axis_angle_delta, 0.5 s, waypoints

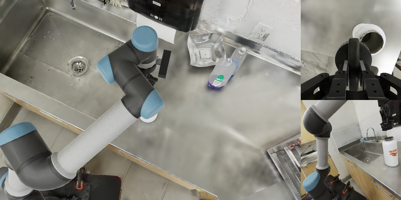R 533 -413 594, 0 0 -100, -99 15 1, 14. Camera 113 -452 1628, 30 2 -95, 6 -100 0

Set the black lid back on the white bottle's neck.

position: -1.9 -0.1 1.8; rotation: -0.67 -0.72 0.20 0.4; gripper: 0.0
